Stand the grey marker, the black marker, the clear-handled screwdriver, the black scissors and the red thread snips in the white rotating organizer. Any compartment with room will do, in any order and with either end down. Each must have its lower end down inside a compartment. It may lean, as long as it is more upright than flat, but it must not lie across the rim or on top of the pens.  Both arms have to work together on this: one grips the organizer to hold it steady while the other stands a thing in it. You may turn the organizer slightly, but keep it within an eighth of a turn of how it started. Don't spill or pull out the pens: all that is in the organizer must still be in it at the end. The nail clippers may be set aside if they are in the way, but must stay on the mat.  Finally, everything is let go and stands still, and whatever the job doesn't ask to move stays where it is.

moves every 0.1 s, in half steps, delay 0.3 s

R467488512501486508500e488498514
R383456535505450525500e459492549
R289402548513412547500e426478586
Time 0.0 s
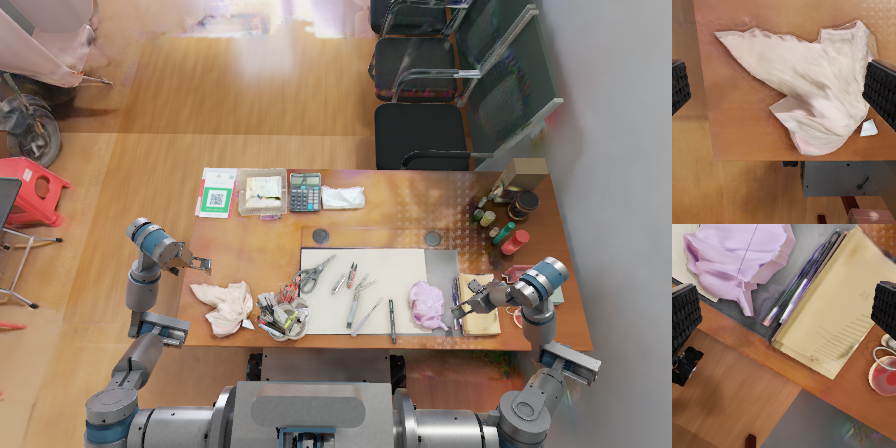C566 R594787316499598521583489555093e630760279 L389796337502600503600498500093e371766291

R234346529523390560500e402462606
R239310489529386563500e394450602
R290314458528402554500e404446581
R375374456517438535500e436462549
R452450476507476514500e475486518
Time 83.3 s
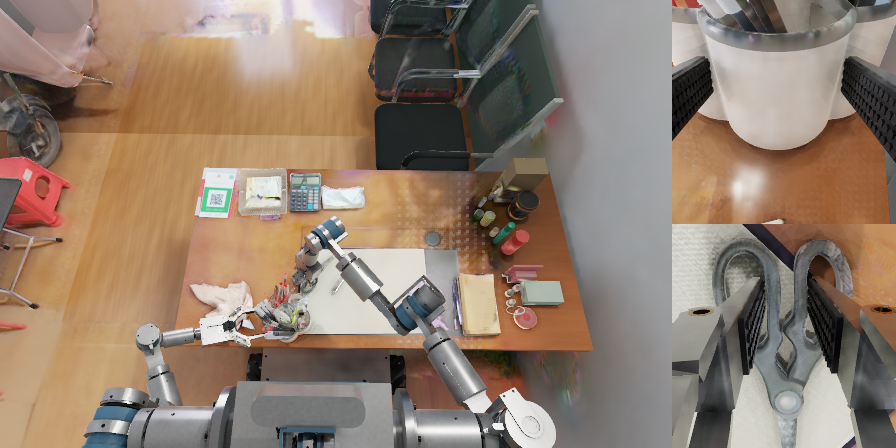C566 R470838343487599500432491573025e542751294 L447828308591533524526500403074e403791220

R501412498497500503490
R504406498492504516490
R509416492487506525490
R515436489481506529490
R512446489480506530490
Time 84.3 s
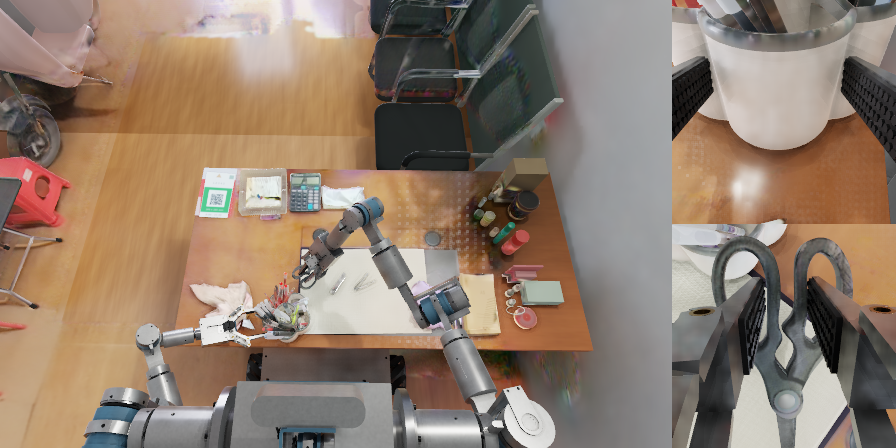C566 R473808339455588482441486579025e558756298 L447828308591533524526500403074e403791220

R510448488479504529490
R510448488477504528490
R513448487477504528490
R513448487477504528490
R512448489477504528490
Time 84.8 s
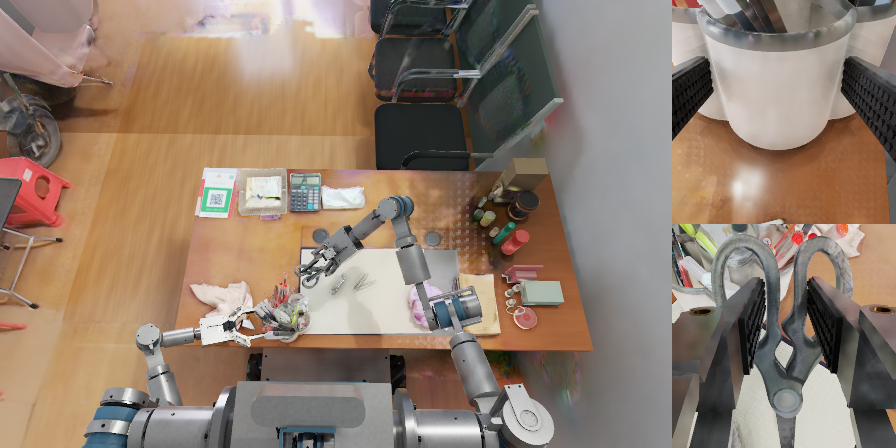C566 R476793335432566468448488585025e566760297 L447828308591533524526500403074e403791220

R512446489477502528490
R512446489477502528490
R512446489477502528490
R513446487477502528490
R513446487477500528490
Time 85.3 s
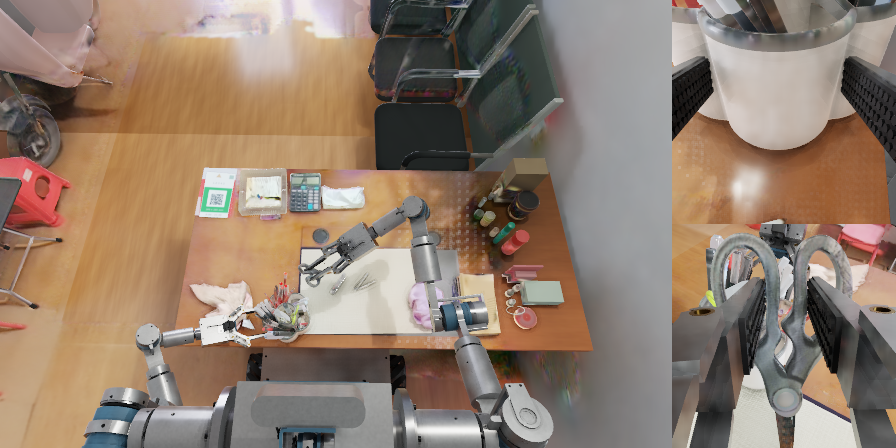C566 R479780332419541459453494588025e569761296 L447828308591533524526500403074e403791220

R512448486474500528490
R510446488474500528490
R512448489475498526490
R508470494487498515490
R501492498
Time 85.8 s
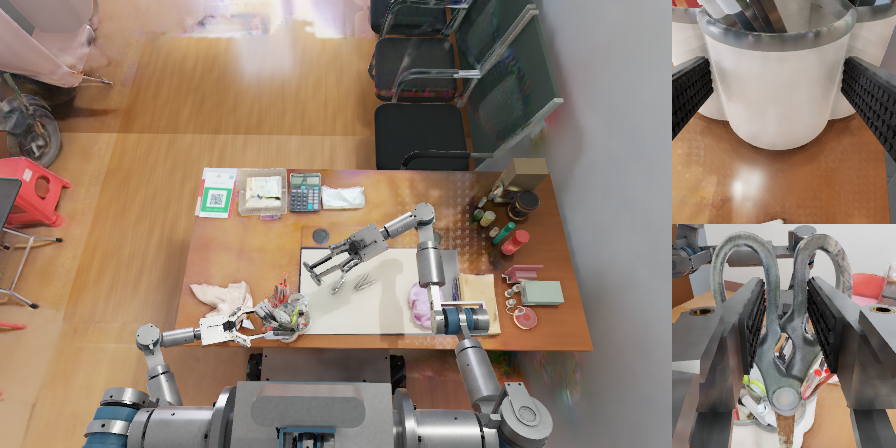C566 R483765329412506454454502589025e570763295 L447828308591533524526500403074e403791220

R500498500
hold
R490504497
R478510495500504500490
R474512494
R475512492
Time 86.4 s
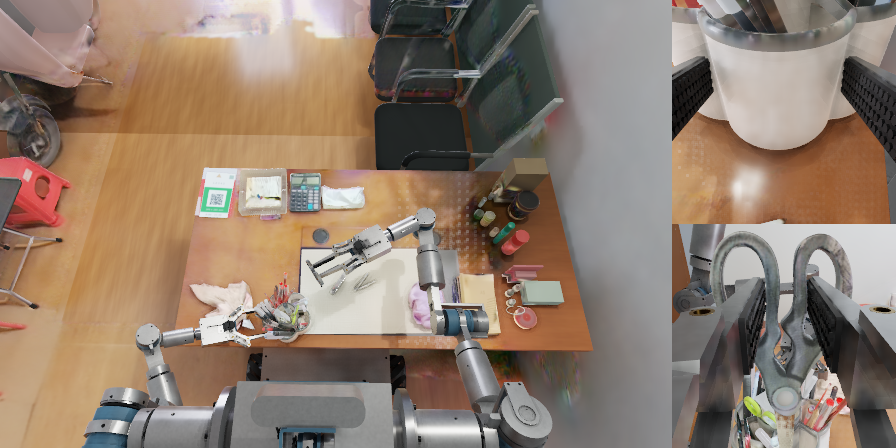C566 R483763328412500453453504588025e569764294 L447828308591533524526500403074e403791220

R480508493
R479506491500502500490
R476506488502504501490
R476508488
R476506488500502500490
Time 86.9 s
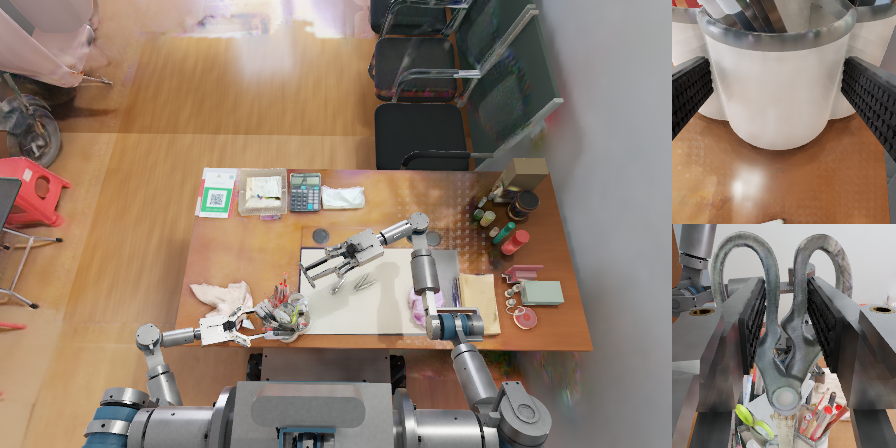C566 R477766327411501455455503589025e567766291 L447828308591533524526500403074e403791220

R481504489
R479506488499502502490
R476508488
R475508487500504500490
R476506488
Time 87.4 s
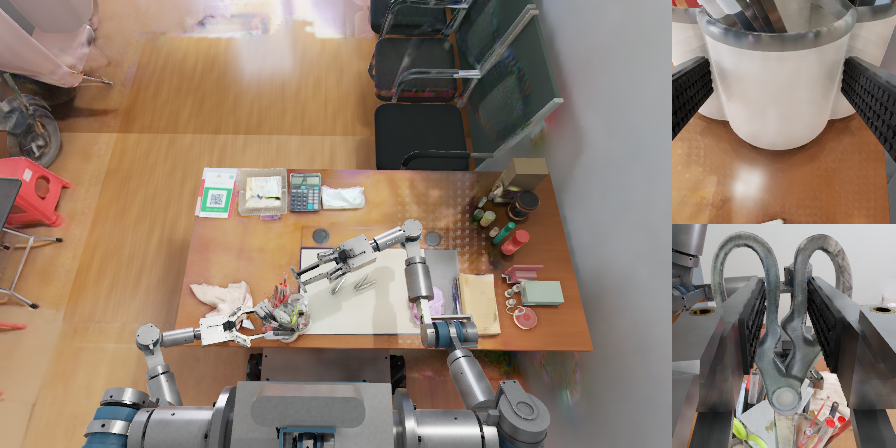C566 R471767324410500457457502590025e563770286 L447828308591533524526500403074e403791220

R481506489
R481506489500502500490
R477508486
R476510485500502500490e501516483
R476510488502504501490e504516483
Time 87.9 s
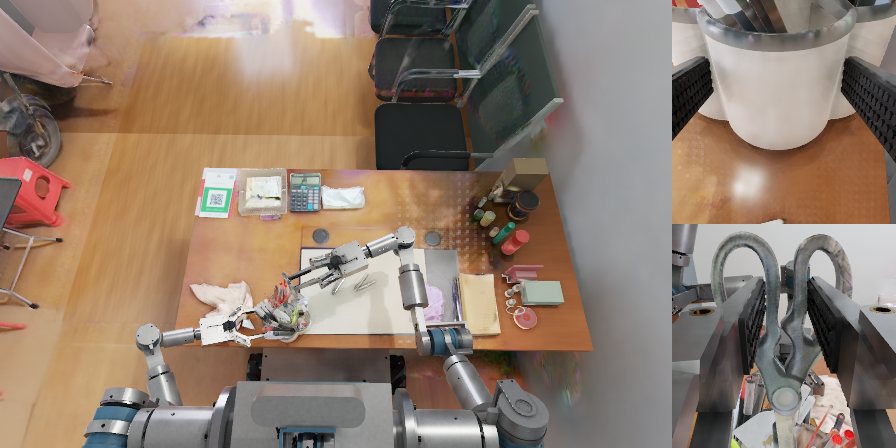C566 R465769321409500459459502591025e561773282 L447828308591533524526500403074e403791220

R485508493
R486508491
R481510489
R479514488
R484508492
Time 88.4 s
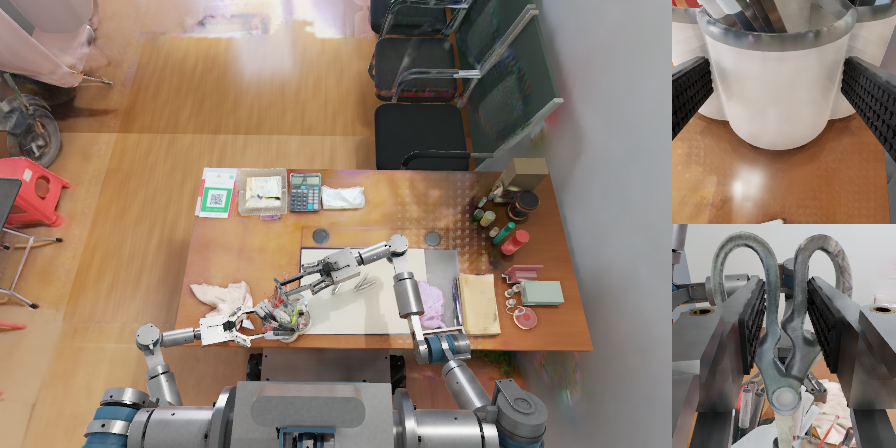C566 R460771318408500461461502592025e560776278 L447828308591533524526500403074e403791220

R485512490
R483516489
R489510494e508504499
R500514497e516504503
R507522498
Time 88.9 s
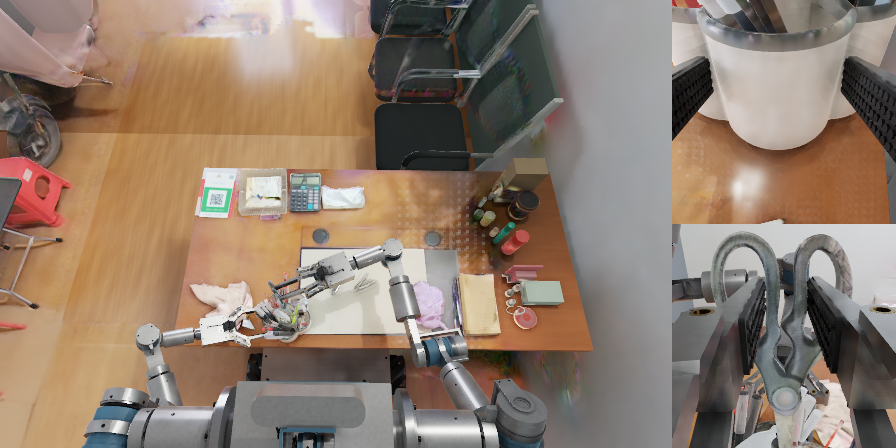C566 R455775315408500461461501592025e559777276 L447828308591533524526500403074e403791220

R507520501
R508520499
R511522499
R513526497
R510518498
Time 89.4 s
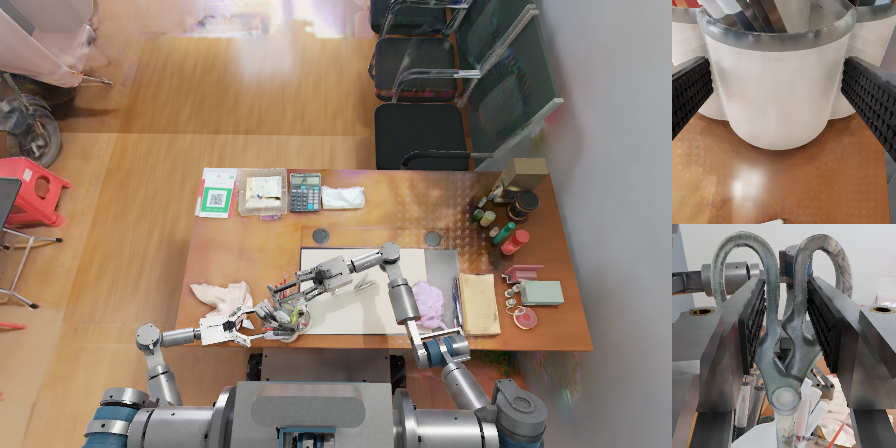C566 R455779314408500461461501592025e560777275 L447828308591533524526500403074e403791220

R506518499
R502522501
R502524501
R503522500
R503512500
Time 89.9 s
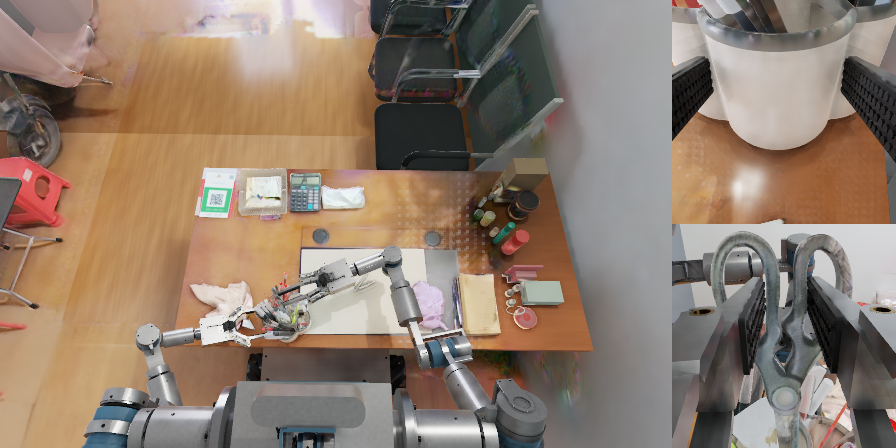C566 R457785314408500461461501592025e561778275 L447828308591533524526500403074e403791220

R502510501
R502514501
R502516501
R502514501
R503510500e511500506
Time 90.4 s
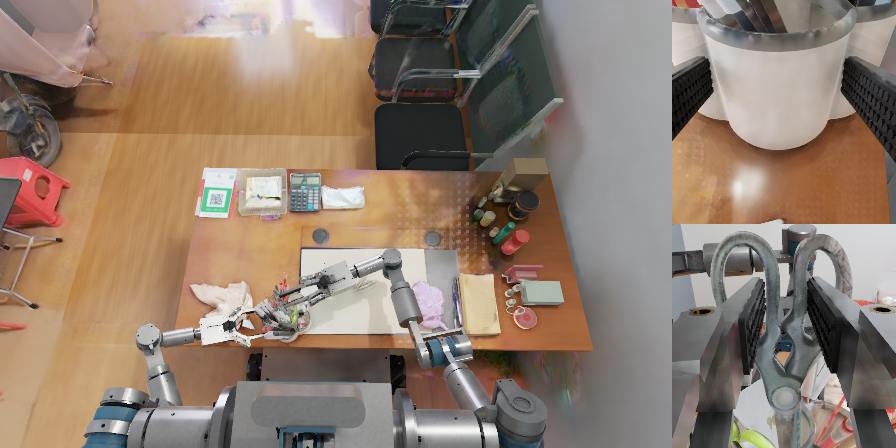C566 R458789314408500461461501592025e562778276 L447828308591533524526500403074e403791220

R503510500e512502505
R502510501
R500506500
R500506500
R502506501
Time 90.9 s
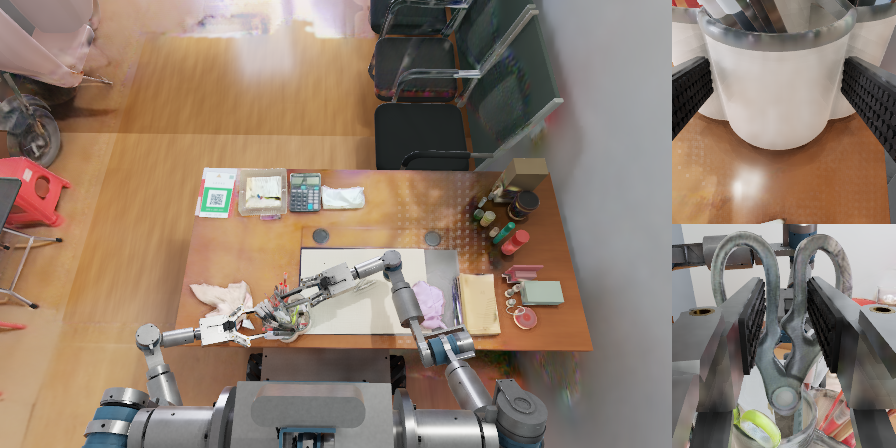C566 R458793314408500461461501592025e563778277 L447828308591533524526500403074e403791220

R502506501
R500506500
R500506500
R500504500
R502504501
